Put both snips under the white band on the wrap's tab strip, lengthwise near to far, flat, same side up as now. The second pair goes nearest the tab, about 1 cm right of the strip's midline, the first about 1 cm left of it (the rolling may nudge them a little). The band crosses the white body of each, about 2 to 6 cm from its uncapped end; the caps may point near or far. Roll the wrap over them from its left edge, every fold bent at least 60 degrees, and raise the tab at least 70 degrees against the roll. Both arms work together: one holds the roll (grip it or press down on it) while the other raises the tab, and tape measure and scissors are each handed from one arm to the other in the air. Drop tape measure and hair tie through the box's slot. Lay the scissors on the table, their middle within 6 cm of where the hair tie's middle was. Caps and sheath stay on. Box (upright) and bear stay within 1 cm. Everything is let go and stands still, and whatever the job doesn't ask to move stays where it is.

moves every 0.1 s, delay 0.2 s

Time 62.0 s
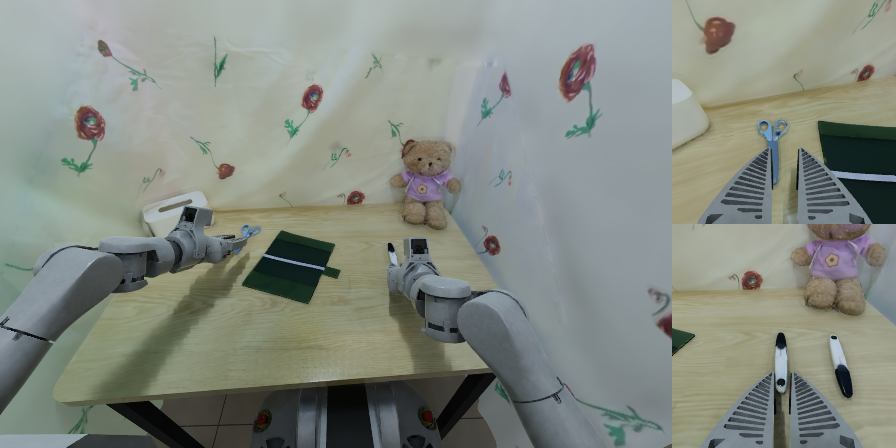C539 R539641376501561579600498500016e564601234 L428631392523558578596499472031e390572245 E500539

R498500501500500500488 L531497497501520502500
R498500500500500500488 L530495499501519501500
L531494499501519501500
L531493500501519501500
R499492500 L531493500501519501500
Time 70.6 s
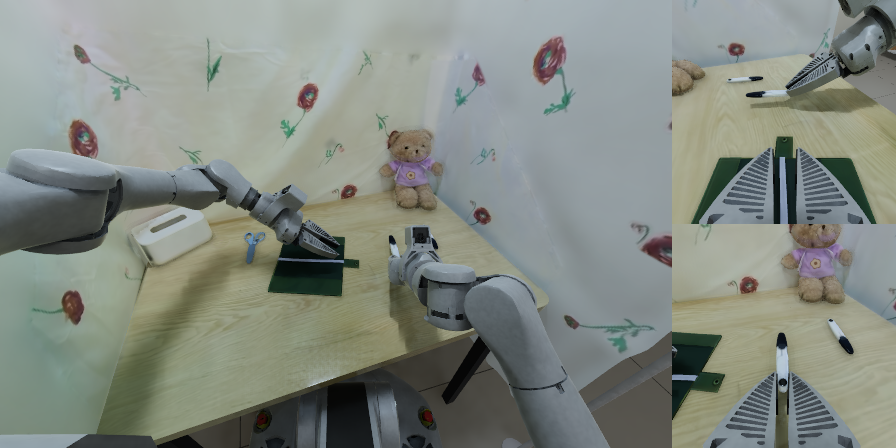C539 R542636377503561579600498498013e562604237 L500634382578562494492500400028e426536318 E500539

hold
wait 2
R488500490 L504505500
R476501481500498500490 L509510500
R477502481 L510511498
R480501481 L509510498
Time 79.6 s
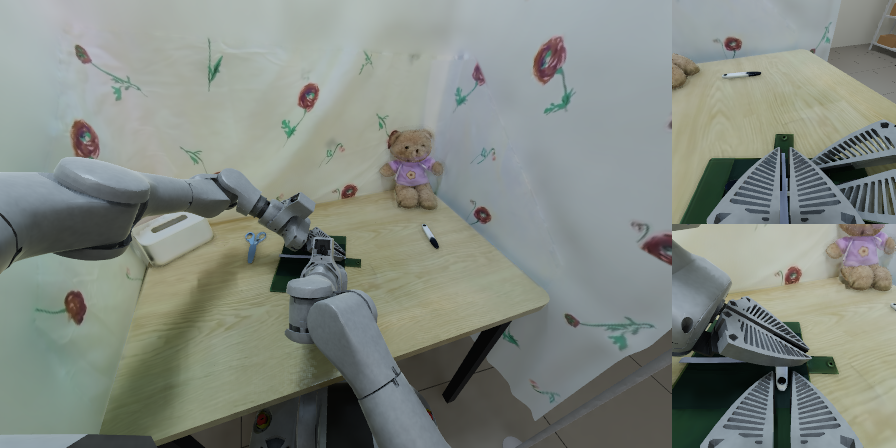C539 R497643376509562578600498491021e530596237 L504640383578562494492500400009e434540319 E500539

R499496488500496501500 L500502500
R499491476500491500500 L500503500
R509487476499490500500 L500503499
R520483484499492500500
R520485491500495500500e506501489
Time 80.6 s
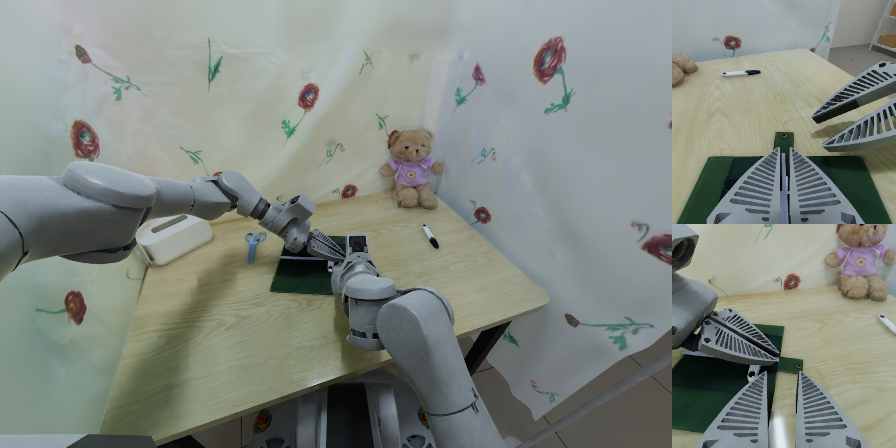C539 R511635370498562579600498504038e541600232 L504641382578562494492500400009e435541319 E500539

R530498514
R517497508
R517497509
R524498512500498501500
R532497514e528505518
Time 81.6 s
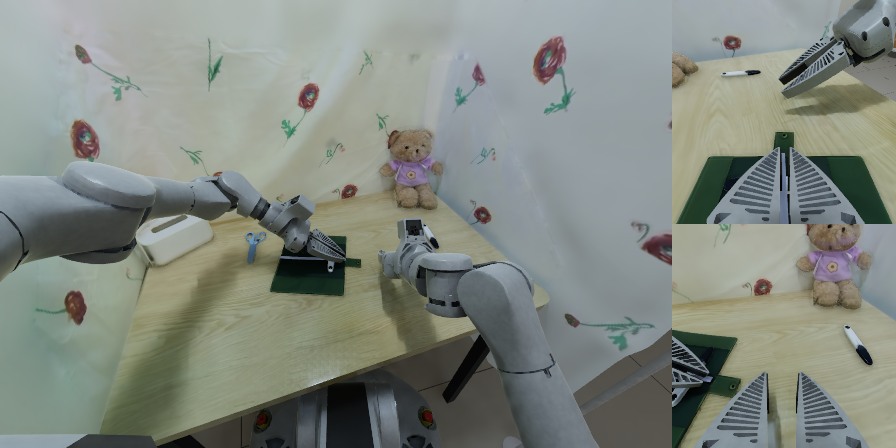C539 R539634381496562579600499506039e559604242 L504641382578562494492500400009e435541319 E500539

R518499509e524499510
R525499512500498500500e532498513
R538497516
R519498510
R519498510
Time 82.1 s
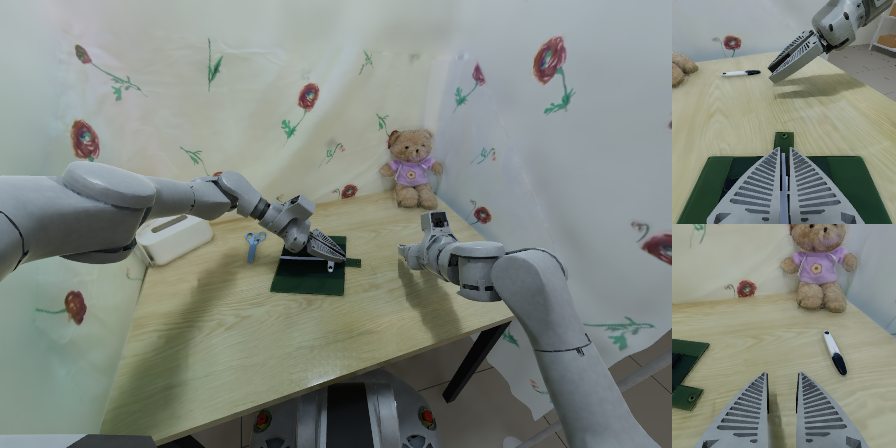C539 R553634387496562578600498507039e570603247 L504641382578562494492500400009e435541319 E500539

R525498513500498501500e530493510
R530497514e535491511
R523497511
R517497509
R515498508
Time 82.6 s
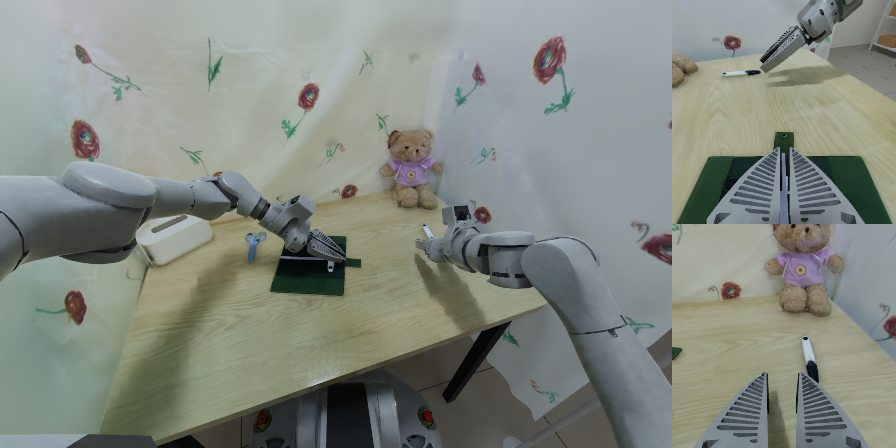C539 R565634392494562578600499508039e582601251 L504641382578562494492500400009e435541319 E500539

R515498508
R511498507e518493504
R508497506e518493503
R509498505
R505498504
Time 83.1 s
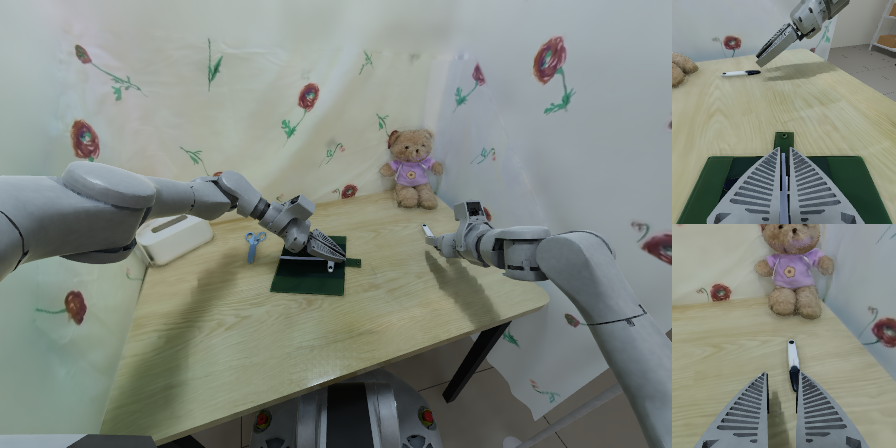C539 R572634395494562578600499508039e588599253 L504641382578562494492500400009e435541319 E500539

R503498503
R503498504
R504498504
R504497504e511495502
R503497503e511495501 Le505500501
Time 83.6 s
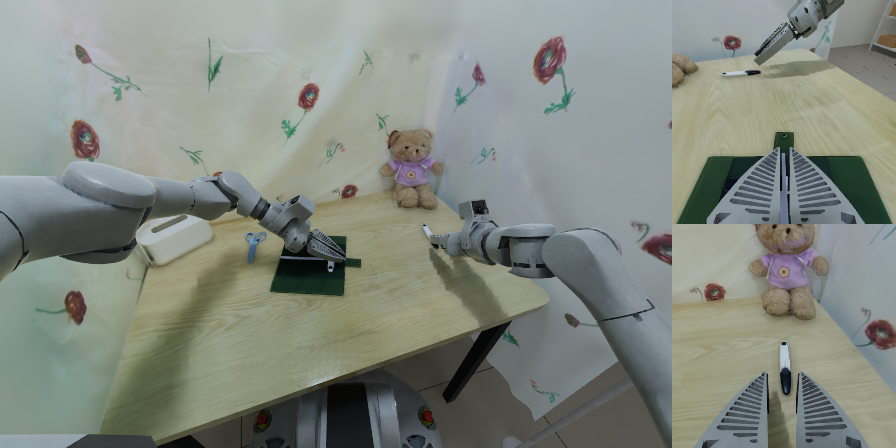C539 R576634397494562578600498508039e592597254 L504641382578562494492500400009e435541319 E500539

R502498502 Le505500501
R498499501 L500499502
R497500501
R497500501
hold
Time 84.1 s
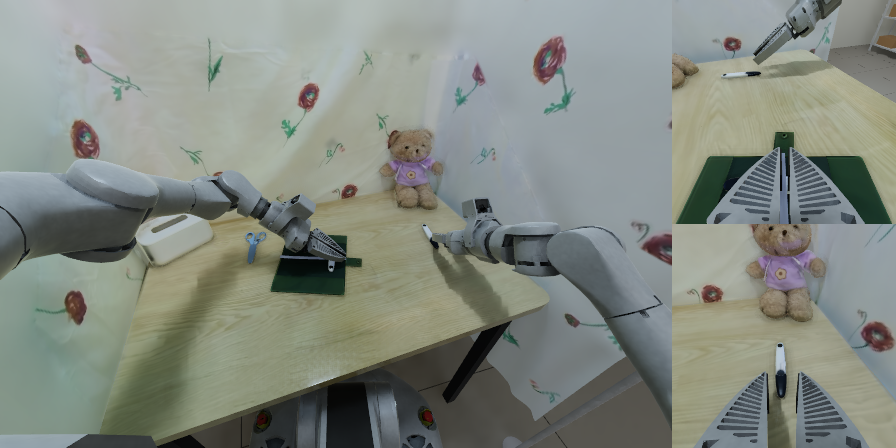C539 R577634397495562578600498508039e594596254 L505640383579562494492500400009e436541319 E500539

hold
hold
hold
R499506510500497500500
R498511518500495500500
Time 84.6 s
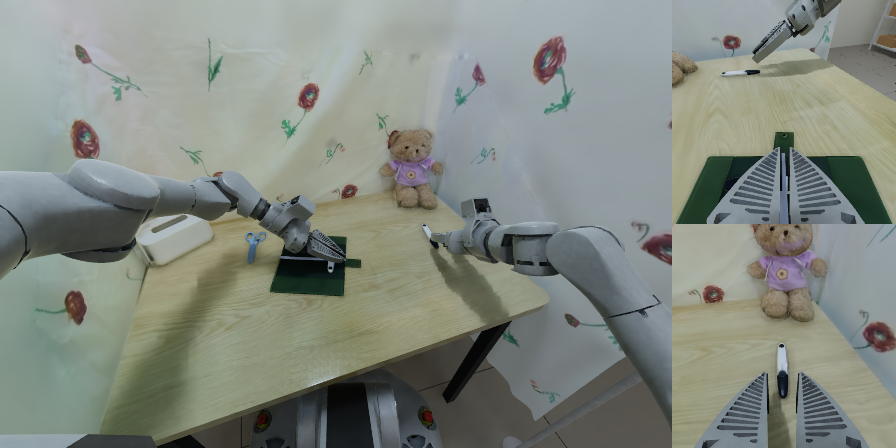C539 R577634398494562578600499509039e594596255 L504641382578562494492500400009e437541319 E500539

R504509520501496499500
R504504516
R503505512500499500500
R501507509
R502506507
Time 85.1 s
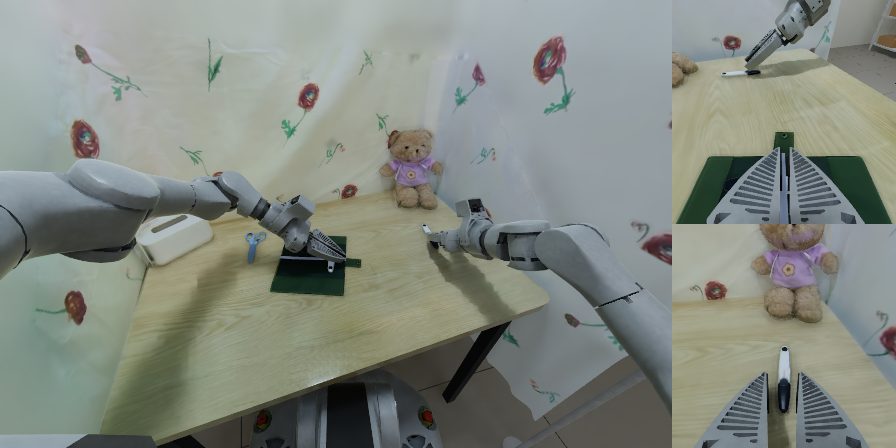C539 R575639404489562578599499515039e597594259 L504641382578562494492500400009e437541319 E500539

R501505506
R500504505501499499500
R500504504
R501504504
R501502503
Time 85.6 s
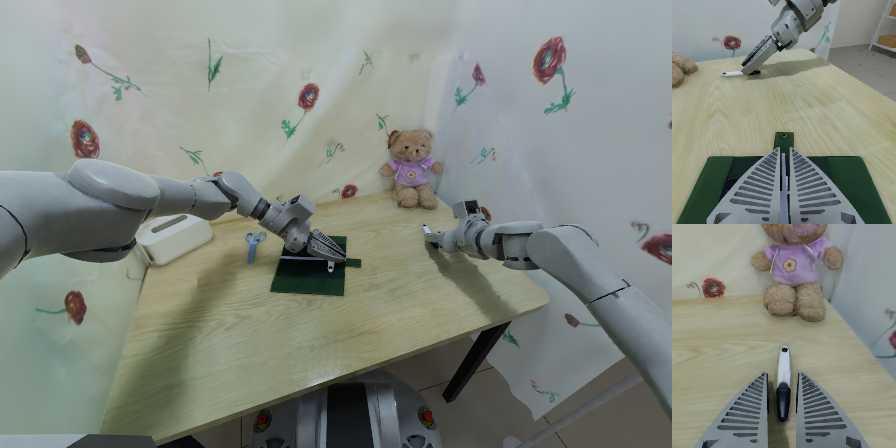C539 R575642407488562578599499515039e596593261 L504641382578562494492500400009e437541319 E500539

R501502502
R500503501
R500502500500500500461
R500501500500500500461
R500501500500499500482
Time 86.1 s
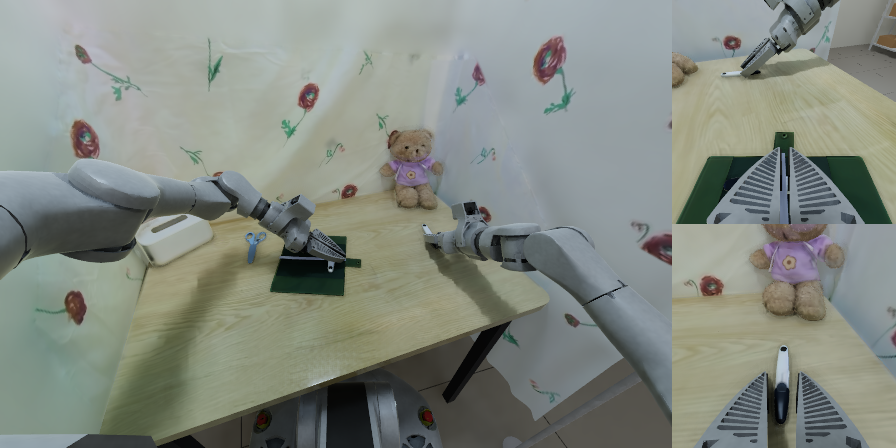C539 R576643408488562578599499516028e596593261 L504641382578562494492500400009e437541319 E500539

R500500500500499500485
R501500500500500499485
R501501500500500499485
hold
hold
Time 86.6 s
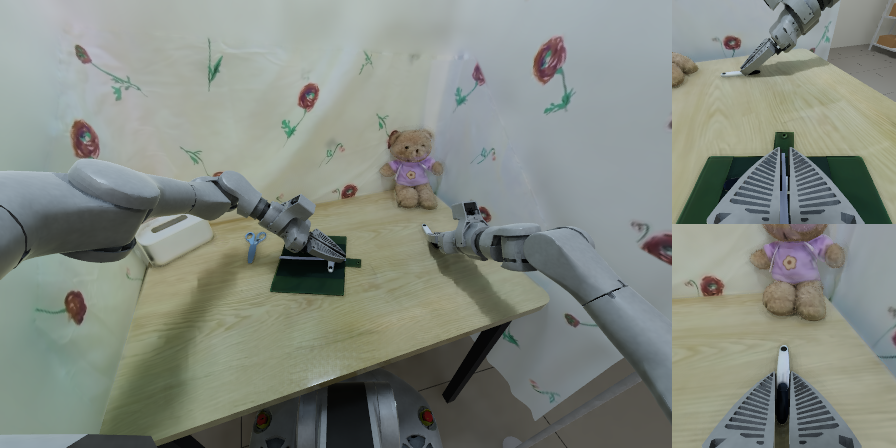C539 R576643408488562578599499516016e596593261 L504641382578562494492500400009e437541319 E500539

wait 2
R486484490
R473468480
R468474476500501501490
R470490474
R471496474
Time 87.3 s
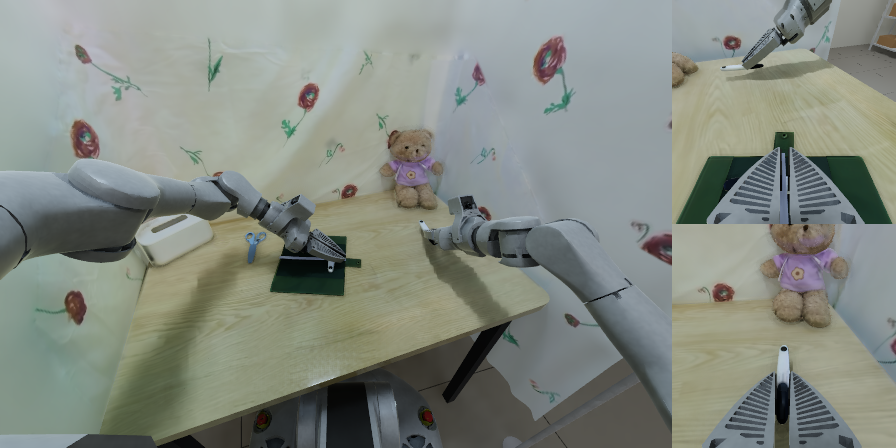C539 R569636404489562578599498516016e594595260 L504641382578562494492500400009e437541319 E500539

R482498483
R482501483500502501490
R478502478
R470503473e491506482
R481503482e500501490
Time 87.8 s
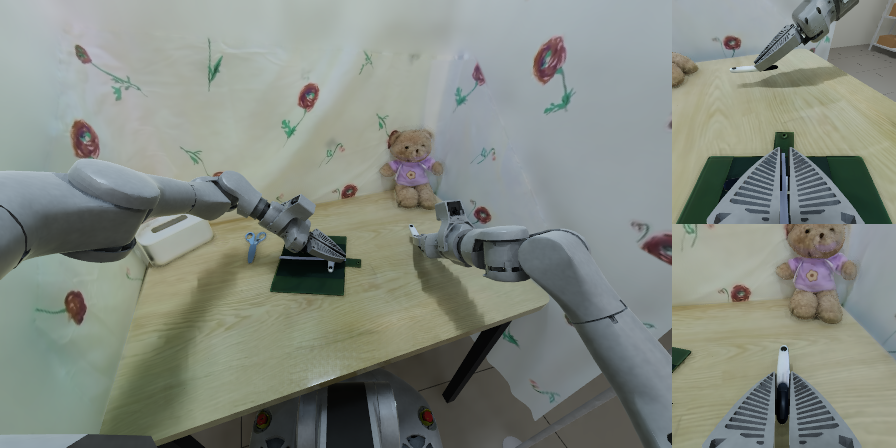C539 R558633393491561578599498514016e588599253 L504641382578562494492500400009e437541319 E500539

R483501483500501501490
R479500479
R470502474499501501490
R482502483
R482502483e492502488
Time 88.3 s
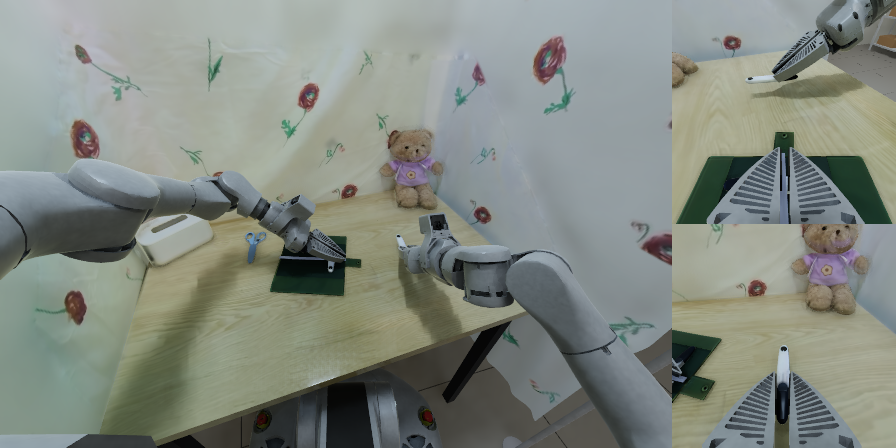C539 R547634383491562578599498513016e583601246 L504641382578562494492500400009e437541319 E500539

R478502478500502500490e489503483
R473501475
R484500485
R485500484
R480500479500502500490e476502478
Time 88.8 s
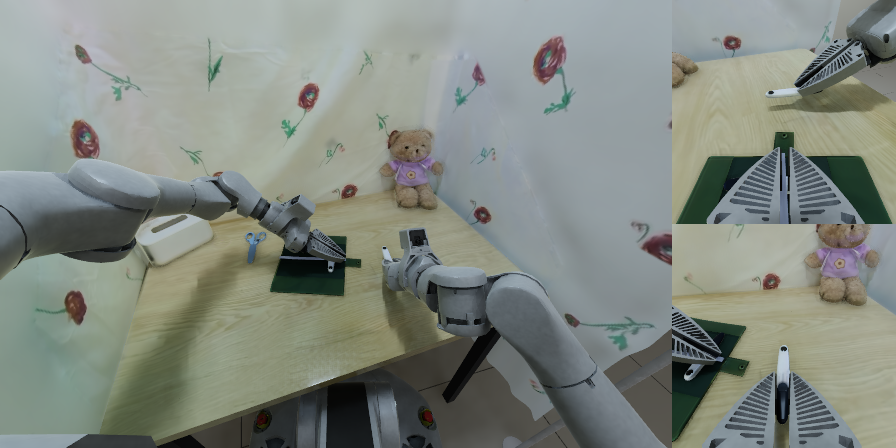C539 R535635372492562578599498512016e576603239 L504641382578562494492500400009e437541319 E500539

R474501475e470501474
R481502482
R483502483500502501490
R479502479
R473502476e473495473
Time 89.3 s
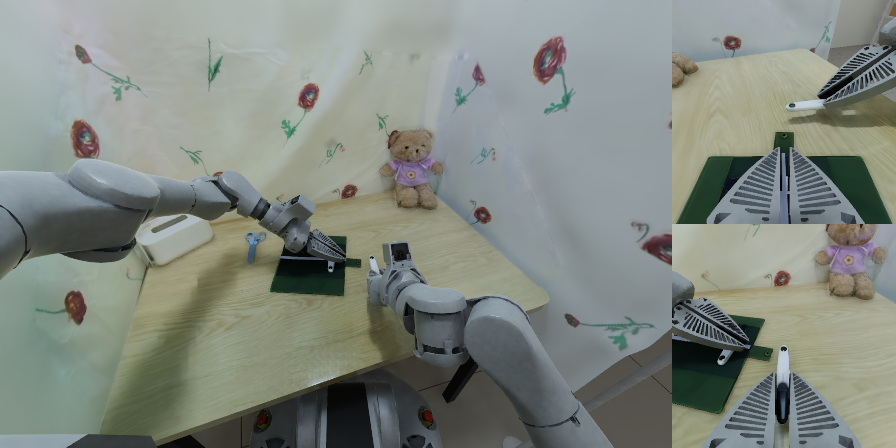C539 R525635363493562578599498510016e567603230 L504641382578562494492500400009e437541319 E500539

R485501485e473495478
R480505488
R478506492499502501490
R480507495e477496492
R488503499e479495492
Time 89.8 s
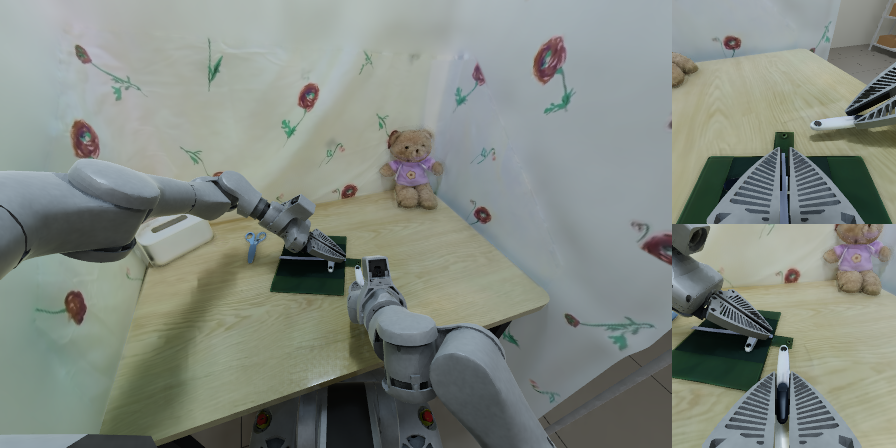C539 R514637355494562578600498509016e559601221 L504641382578562494492500400009e437541319 E500539

R488505499
R489506500
R491504503
R494502504e484496497
R496501504e483495495
